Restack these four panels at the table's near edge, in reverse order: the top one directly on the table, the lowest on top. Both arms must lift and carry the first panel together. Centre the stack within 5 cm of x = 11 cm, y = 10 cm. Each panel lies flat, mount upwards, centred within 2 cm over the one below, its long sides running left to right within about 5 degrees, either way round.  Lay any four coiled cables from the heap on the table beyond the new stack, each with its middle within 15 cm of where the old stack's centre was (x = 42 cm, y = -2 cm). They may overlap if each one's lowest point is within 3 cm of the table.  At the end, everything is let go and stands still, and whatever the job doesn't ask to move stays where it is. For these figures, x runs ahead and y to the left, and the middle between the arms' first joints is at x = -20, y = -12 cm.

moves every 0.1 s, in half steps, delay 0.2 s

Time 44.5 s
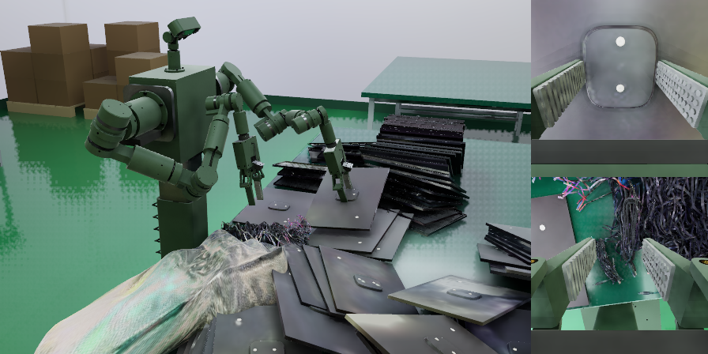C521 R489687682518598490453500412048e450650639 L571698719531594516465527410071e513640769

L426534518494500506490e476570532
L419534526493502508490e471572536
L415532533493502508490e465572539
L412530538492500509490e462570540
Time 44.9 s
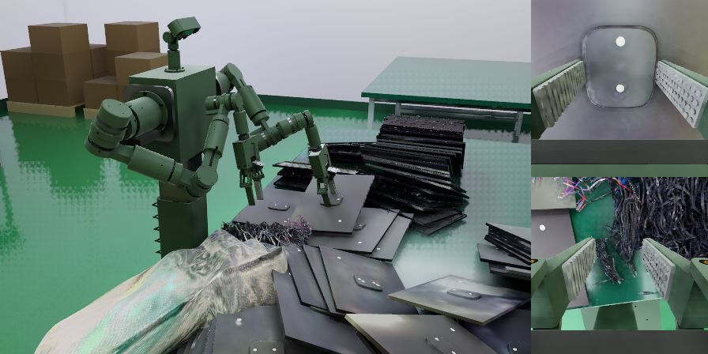C521 R489687682518598490453500412048e450650639 L555705723528595511463522410071e508654776

L407526542490498508490e456566541
L408522545490498508490e454562542
L410518548491498511490e454556542
L415514552491498511490e453548539
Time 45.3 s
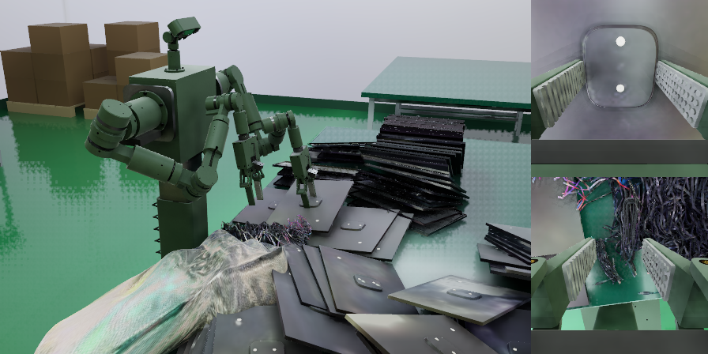C521 R489687682518598490453500412048e450650639 L536710732522597505463513408071e499668785

L421512550492498509490e454544538
L430510546494496510490e459536533
L441506539494496510490e465528528
L452504534495498509490e469522524
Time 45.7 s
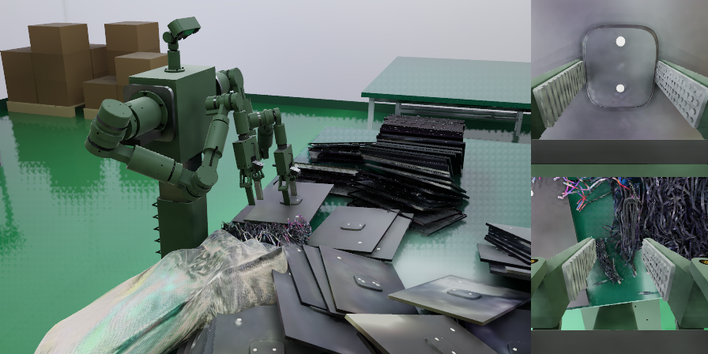C521 R489687682518598490453500412048e450650639 L519712743514599500464505407071e490677792

L466502526497498505490e477516519
L480502514e487508511
L492502505e494504506
hold
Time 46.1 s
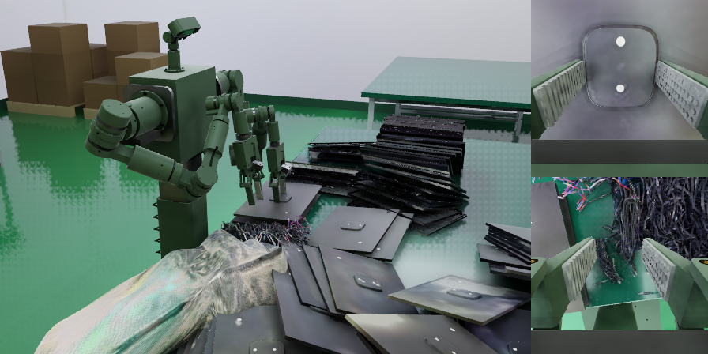C521 R489687682518598490453500412048e450650639 L511713748510599497466501406071e485681796

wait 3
L500512500
L500524500
L499522502
L499518502
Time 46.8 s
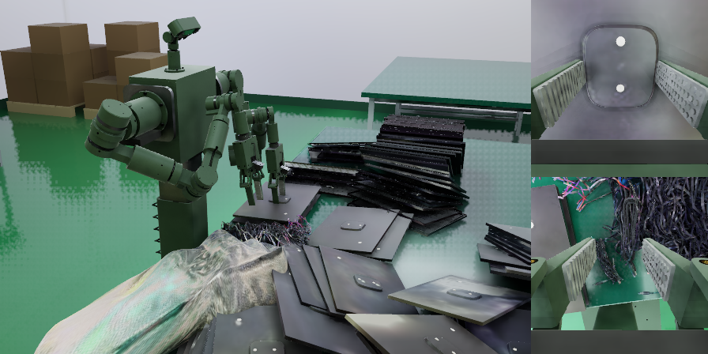C521 R489687682518598490453500412048e450650639 L511715748510599497466501406071e484682798

L500516500
L500512500e482506499
L499506502e480506495
L499504502499500502514
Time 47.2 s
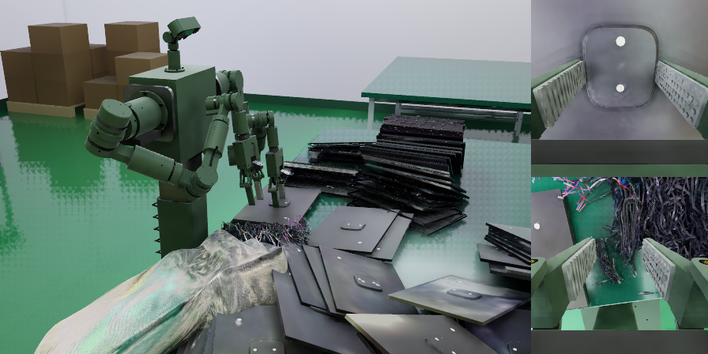C521 R489687682518598490453500412048e450650639 L511718748511599497466501406071e483683800

L500502500499500502512
L500500500500500500510
L500500500500500500505
hold
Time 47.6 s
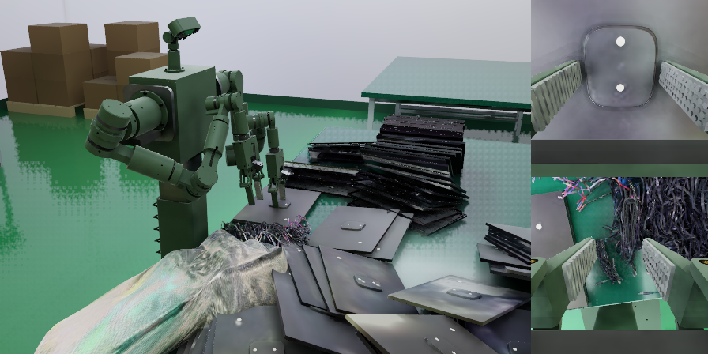C521 R489687682518598490453500412048e450650639 L511719748510599497466500406080e481683800

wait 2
L500486500500500500505
L500472500500500500505
L519458481500500500505
L536448463
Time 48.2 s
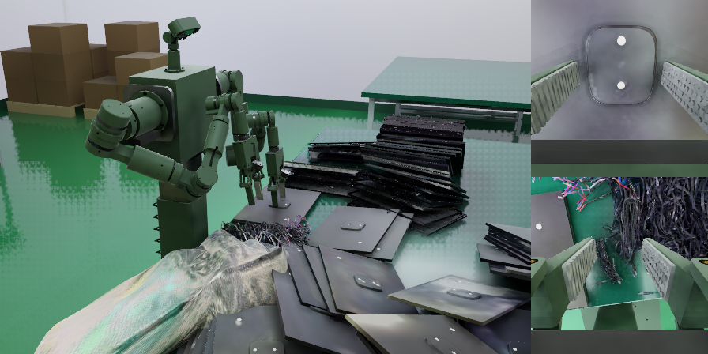C521 R489687682518598490453500412048e450650639 L511716748510599497466501406081e483682796

L545442457
L545442457
L544444459
L544444459
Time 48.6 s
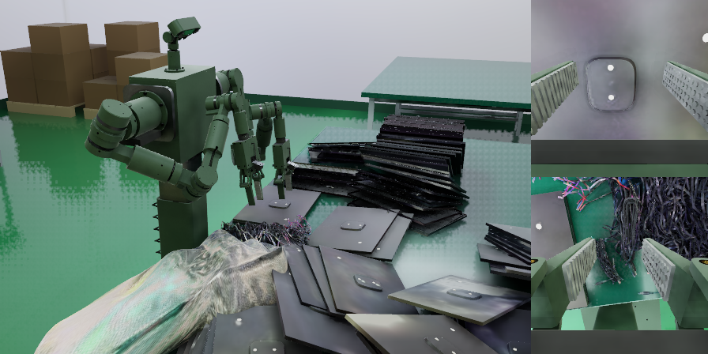C521 R489687682518598490453500412048e450650639 L519704740509600497466501406082e490675786

L526466476
L507490492
hold
hold
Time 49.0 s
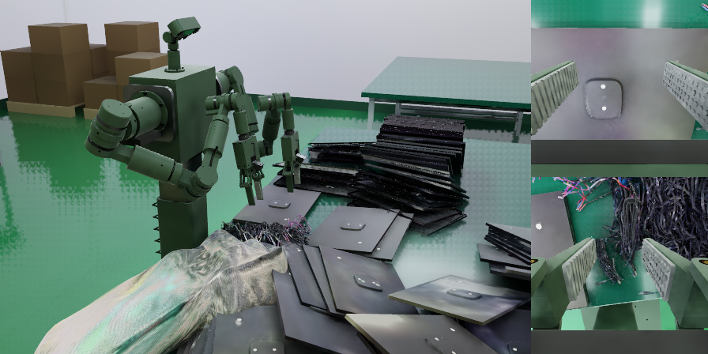C521 R489687682518598490453500412048e450650639 L525697735510599497466501406082e495668779

L504500498e500500500
L514500485499502497500e505494496
L528500470e512486491
L540500457499502497500e518478485
L552500445499502495500e521470480
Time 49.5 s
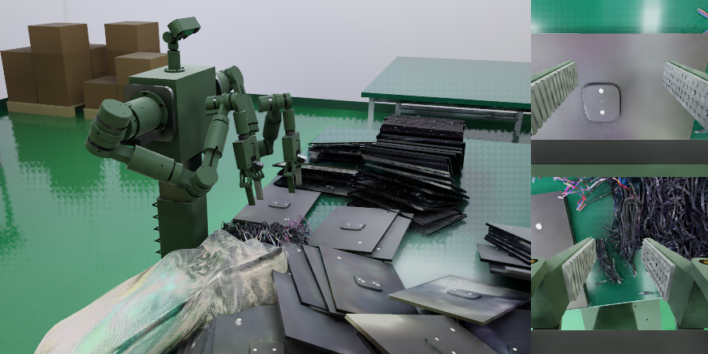C521 R489687682518598490453500412048e450650639 L528698732511599497465501406082e496666778

L561500441499502495500e522466478
L569500436499504495500e524458475
L573500434498504492500e525454473
L576502436498504492500e524452475
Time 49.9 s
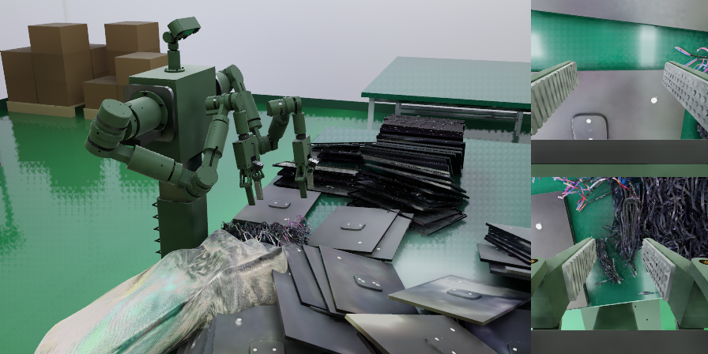C521 R489687682518598490453500412048e450650639 L541698718515599495463501407082e501659773

L577504439499506495500e524446472
L574502444499506495500e521444473
L570502449499504495500e518446474
L565504455499504495500e516446477
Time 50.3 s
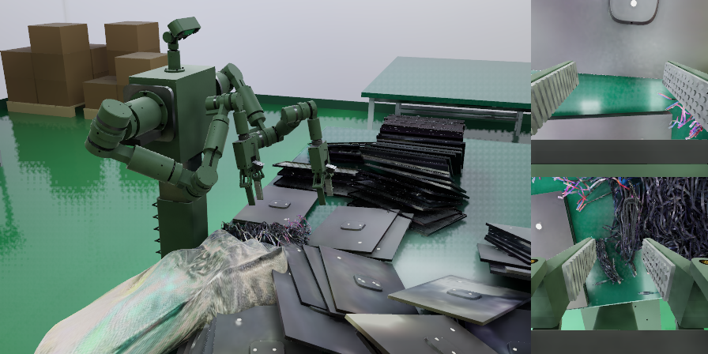C521 R489687682518598490453500412048e450650639 L557699705519598493459501409082e506648768

L558502462499506495500e512452479
L549502473499506495500e509458485
L540502477498504496500e508462486
L532502482499504497500e504466489
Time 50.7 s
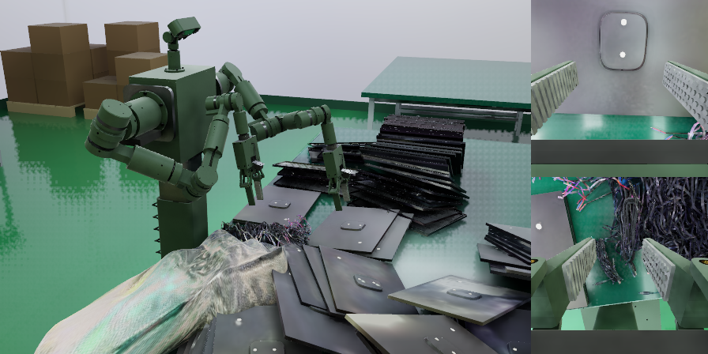C521 R489687682518598490453500412048e450650639 L570700696523597491456502410082e509638763

L522502487e502474489
L510500495e500488496
L504498498e500498500
hold
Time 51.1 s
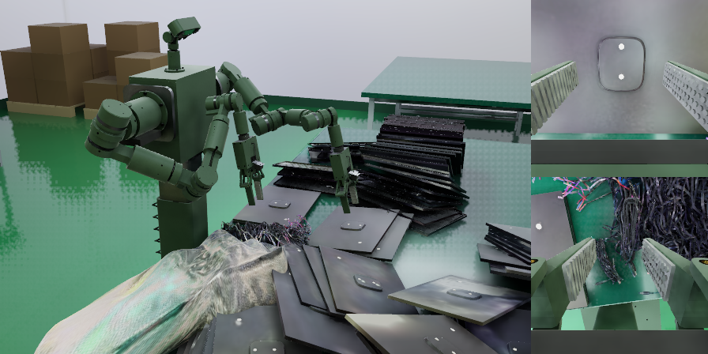C521 R489687682518598490453500412048e450650639 L575701694524597490455502411082e510632761

hold
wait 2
L501512498
L503524499
L503528499498500499500
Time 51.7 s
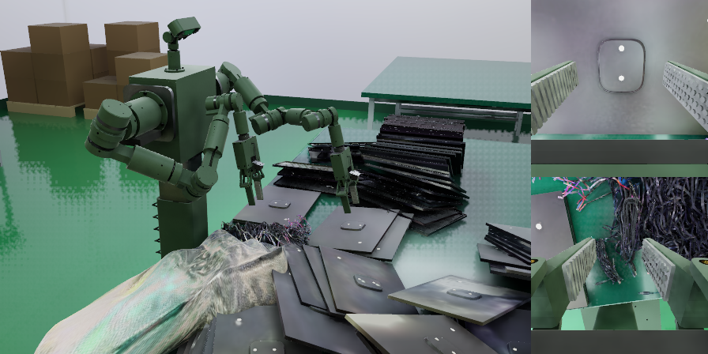C521 R489687682518598490453500412048e450650639 L575702693524596490454502411082e509632761

L501528498
L500520500
L500520500
L501526498
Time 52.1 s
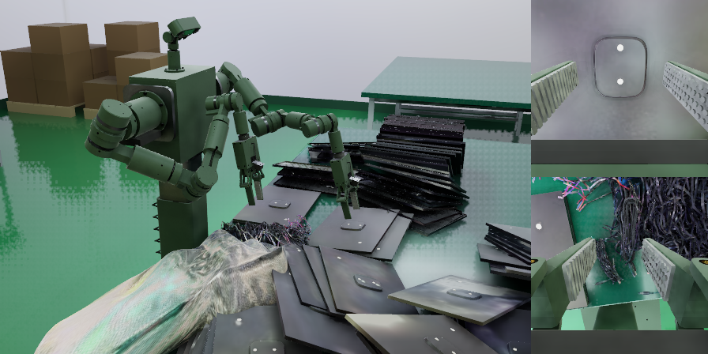C521 R489687682518598490453500412048e450650639 L576707693525596489454501411082e509634762

L501528498e508502510
L501528498e510504511
L503516502
L502516501
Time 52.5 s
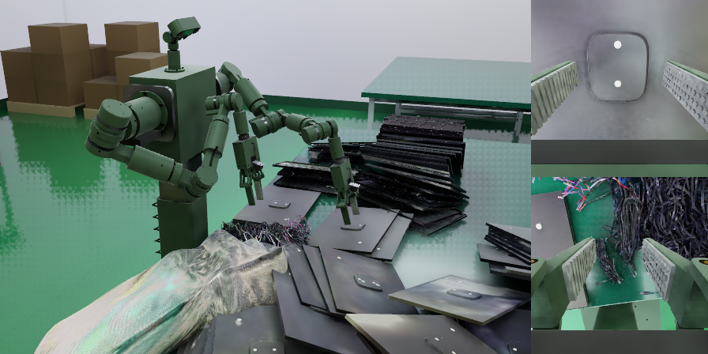C521 R489687682518598490453500412048e450650639 L576712692525596489454501411082e510634762

L503520499
L502516501
L500508500
L500504500498500499473
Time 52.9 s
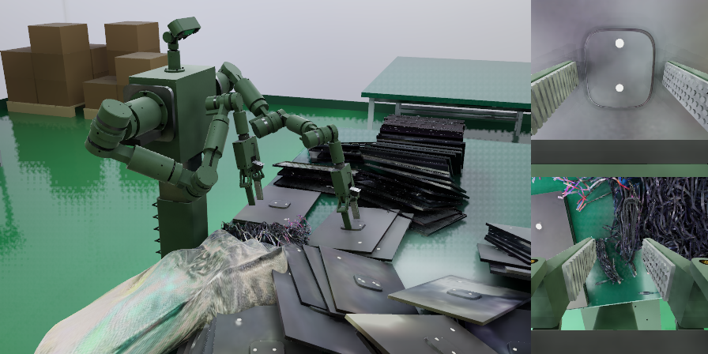C521 R489687682518598490453500412048e450650639 L576716692525596489454501411082e510635762

L500502500498500499473
L499502502500500500478e503496502
L500502500502500501485e504492500
L502502501502500501485
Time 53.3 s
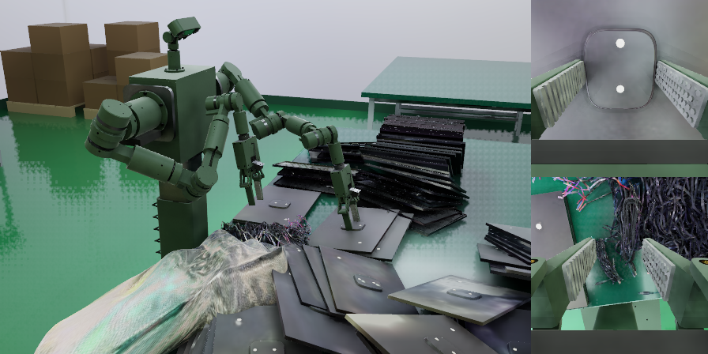C521 R489687682518598490453500412048e450650639 L576716692525596488454501411071e510635763

L499500502500500500485
L496488502507498497490
L493474503513498494490
L493466503514500492490
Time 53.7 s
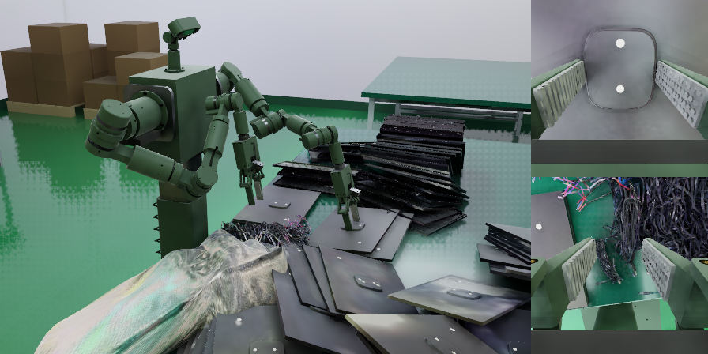C521 R489687682518598490453500412048e450650639 L576716692526596491455503411071e510633762

L492466502511498493490
L499464521513496494490
L508462537512494496490
L512460542512494496490
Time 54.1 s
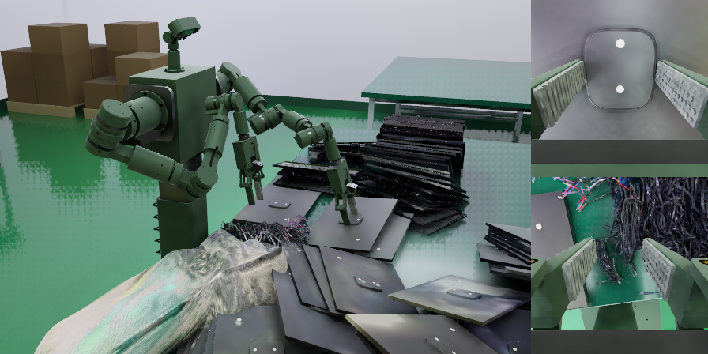C521 R489687682518598490453500412048e450650639 L575709695530595502457515411071e508628758

L511462544512494496490
L514458555511492497490
L517456569513492498490e527496525
L519454570513492498490e528494527
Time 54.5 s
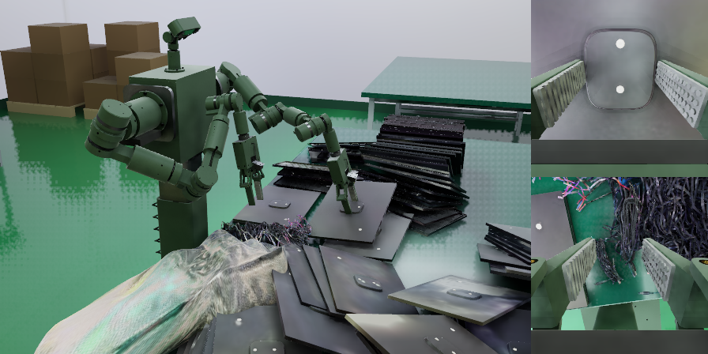C521 R489687682518598490453500412048e450650639 L577700706532594512462525411071e510626759

L520454571513492498490
L511474539505496499490
L504492509
hold
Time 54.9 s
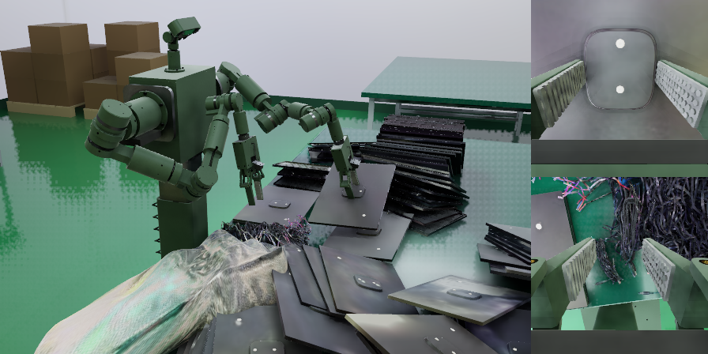C521 R489687682518598490453500412048e450650639 L580692719532592521466532412071e514626763

hold
hold
L498502499e498498499
L494506499e499506502
L487510499e499518506
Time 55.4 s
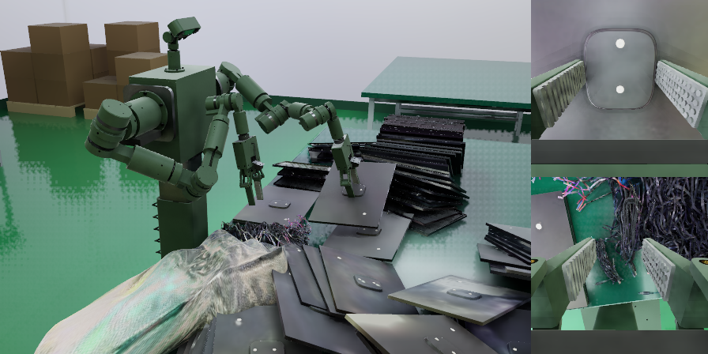C521 R489687682518598490453500412048e450650639 L580692719532592521466532412071e514627764

L479514499497500501490e497532510
L471518499e495544516
L462524501497502501490e493550519
L456526504496504500490e492560525
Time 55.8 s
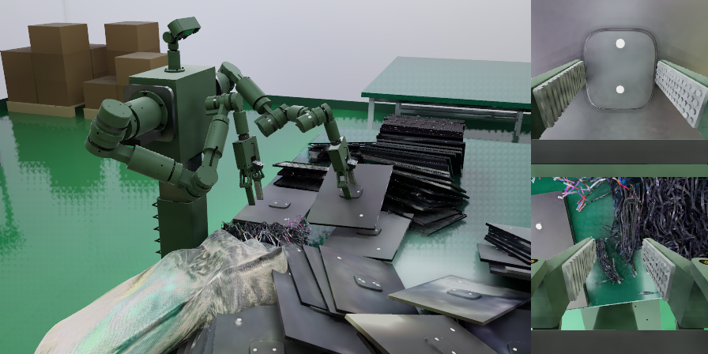C521 R489687682518598490453500412048e450650639 L576695719532593520466531411071e514633766

L448528508495502501490e488566528
L441528513495502501490e481566528
L432528515493502503490e479568531
L424530522492500505490e472570535
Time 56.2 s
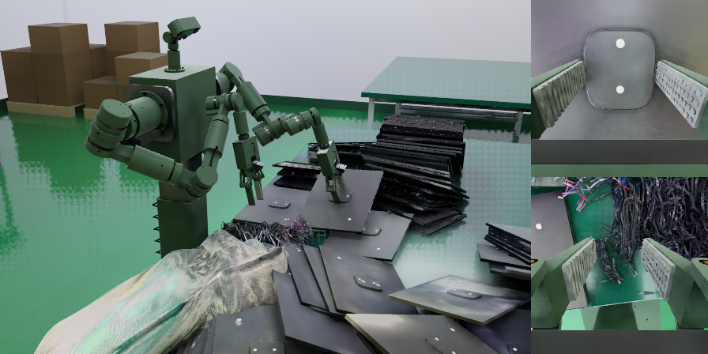C521 R489687682518598490453500412048e450650639 L565700720532593515464527411071e511646772

L422528528491500504490e468570537
L418526532491500504490e464570541
L414522537491500506490e460564539
L411520542490500508490e457560540
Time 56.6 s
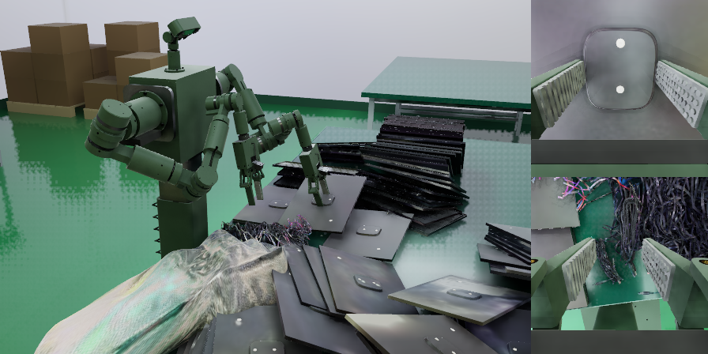C521 R489687682518598490453500412048e450650639 L548705726530595509463520409071e504660779

L412518545490498508490e455556543
L419514545489498510490e456550539
L423510547489498510490e456544539
L428508545490496508490e459538536
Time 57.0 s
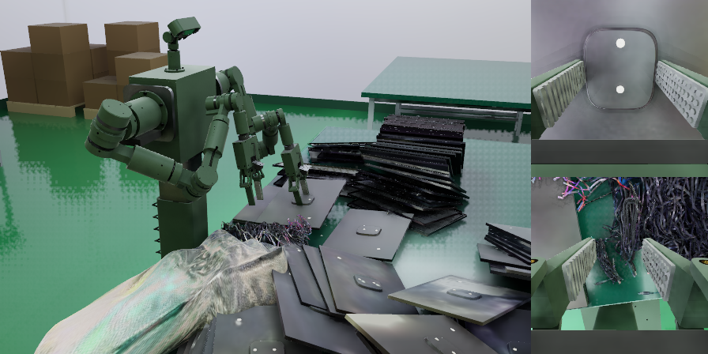C521 R489687682518598490453500412048e450650639 L530708736524597502463511408071e495672788

L435506542492496509490e461532533
L445506537492498509490e466526526
L458504531493498508490e472520523
L469502524497498505490e481512516
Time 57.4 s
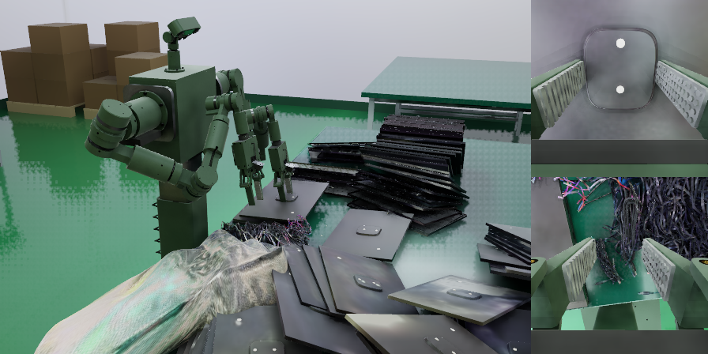C521 R489687682518598490453500412048e450650639 L516710745517598496465503407071e488679794

L483500513e489506507
L492500505e495502504
hold
hold
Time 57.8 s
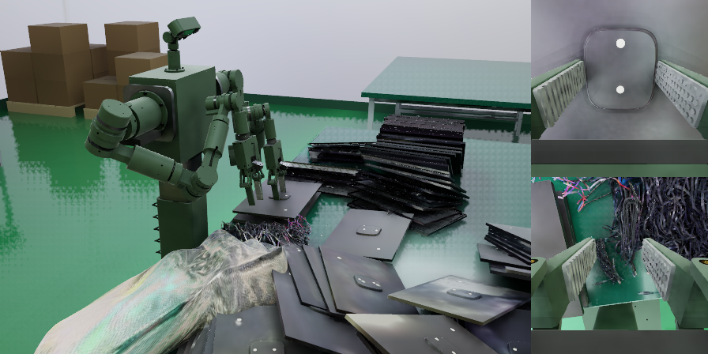C521 R489687682518598490453500412048e450650639 L511710748515599495465501406071e484681797

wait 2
L500512500
L500524500
L499524502500498500490
L499518502
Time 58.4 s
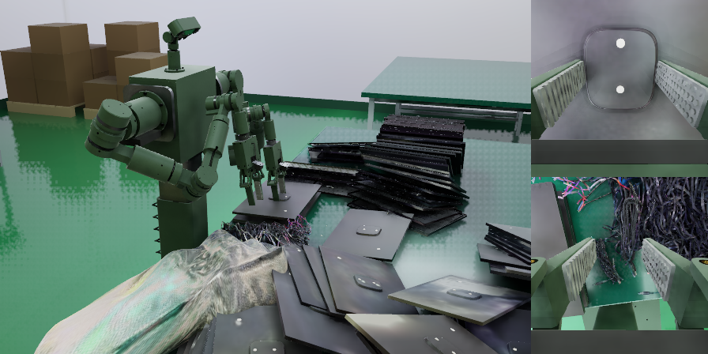C521 R489687682518598490453500412048e450650639 L511712748515599495466500406071e483682798

L499516502e477508503
L501512503e474508496
L498508499
L498504499499500502514
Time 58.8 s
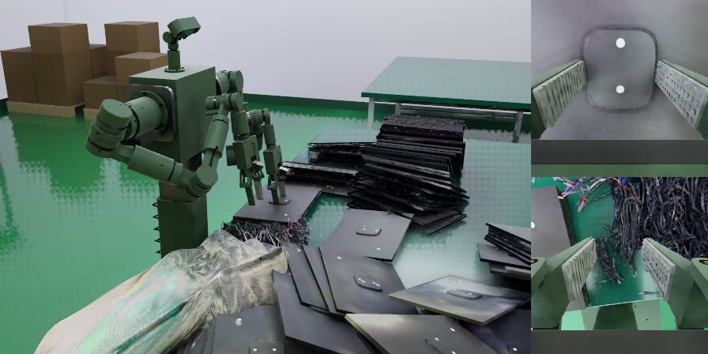C521 R489687682518598490453500412048e450650639 L512716748515599495466500406071e481684800

L500500500500500500512
L500500500500500500510
hold
hold
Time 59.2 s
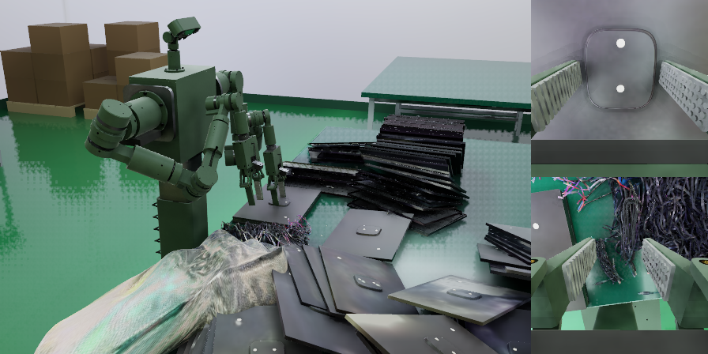C521 R489687682518598490453500412048e450650639 L511716748515599495466500406080e480684800

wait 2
L500486500500500500505
L500472500500500500505
L520458482500500500505
L538448464e527468432
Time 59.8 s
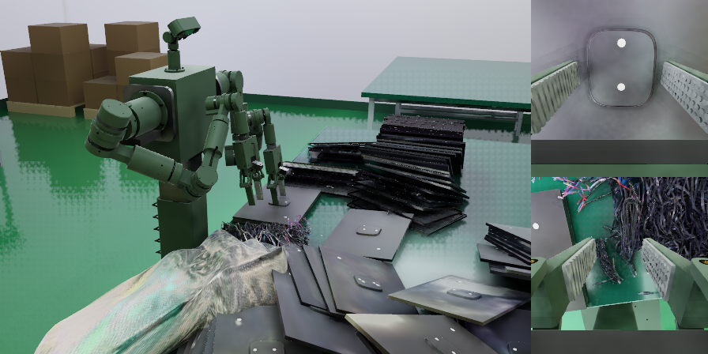C521 R489687682518598490453500412048e450650639 L511713748515599495466500406081e481682796

L545442457e531462430
L543442456
L544444459
L544444459
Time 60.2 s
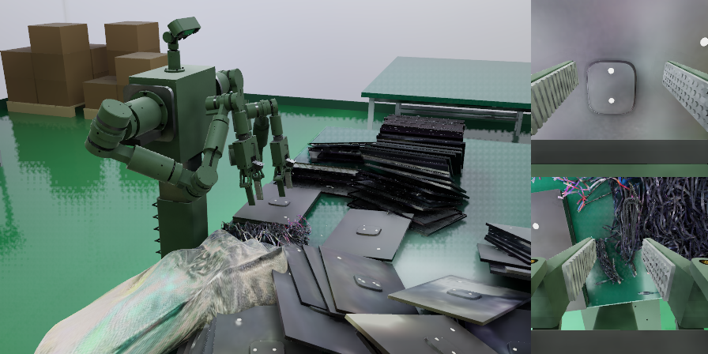C521 R489687682518598490453500412048e450650639 L520702740515599495466500406082e487675785

L524468475
L507490492
hold
hold
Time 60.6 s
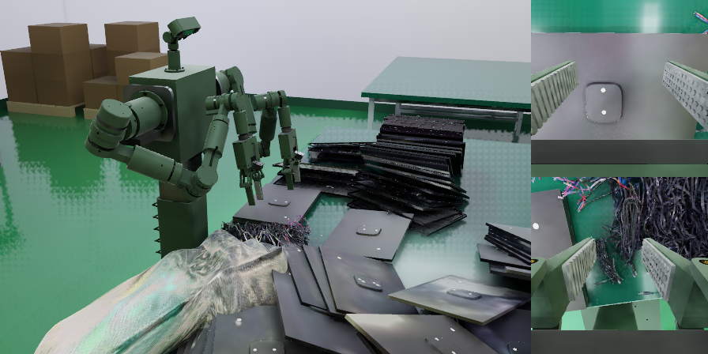C521 R489687682518598490453500412048e450650639 L525695735515599495466500406082e493669778

L503500495e503498499
L516500482499500497500e507494497
L531500460499500495500e511488493
L546502444498502492500e517480487
L557502432496504491500e521474485
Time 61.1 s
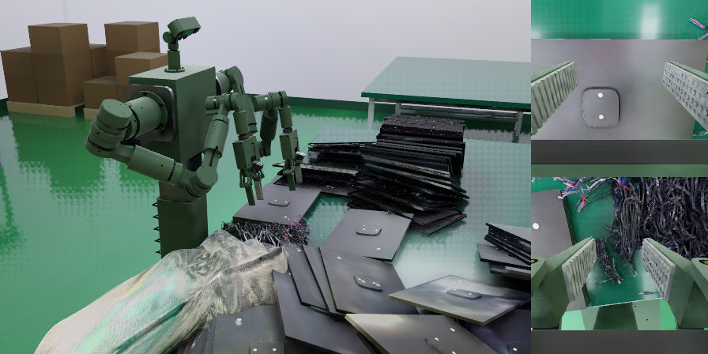C521 R489687682518598490453500412048e450650639 L529695730517598494466500406082e494667776

L567504424497504489500e525468482
L576506417497502489500e527462479
L583506417496502488500e529458480
L589508418497504486500e529456480
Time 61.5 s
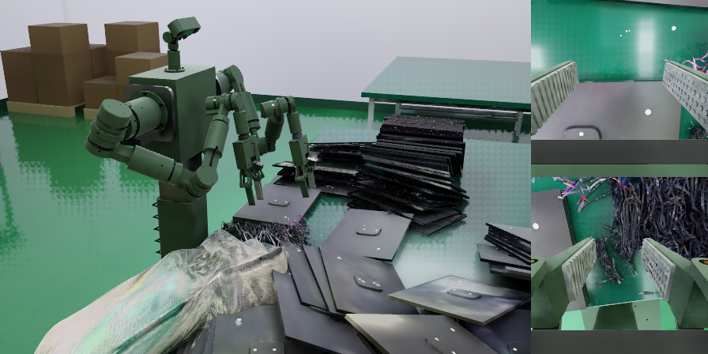C521 R489687682518598490453500412048e450650639 L543696713524597491464500407082e499660773

L591508422497504486500e527452479
L591508431497504486500e524452479
L588508439497504486500e521452480
L585506448496504488500e520452482
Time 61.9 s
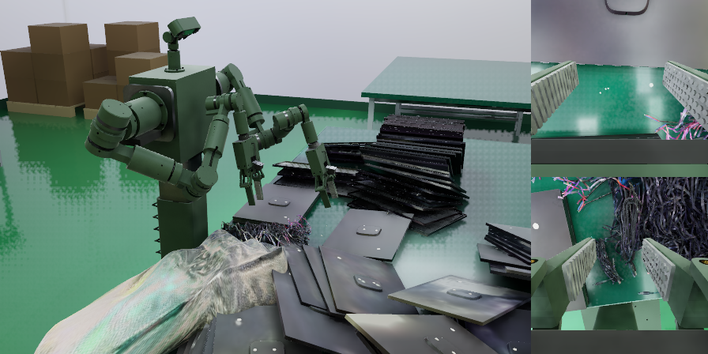C521 R489687682518598490453500412048e450650639 L563698696534593487461501408082e505651768

L579504459497502489500e518454483
L570504470497502489500e514458485
L561502476496502491500e512464488
L549502485499502495500e509468489
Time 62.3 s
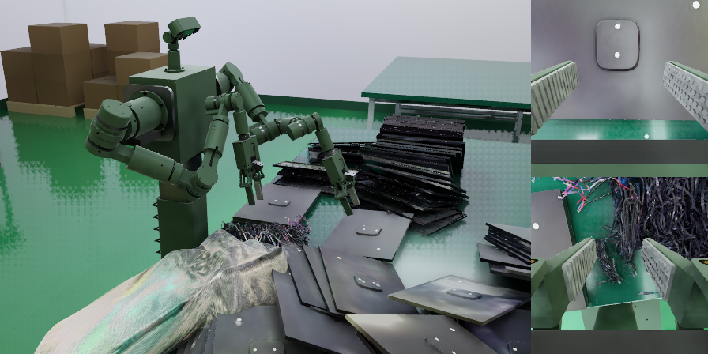C521 R489687682518598490453500412048e450650639 L580700686542589483458502409082e508641765

L535500488500502496500e505474491
L520498494e503486495
L505498499e502498501
hold
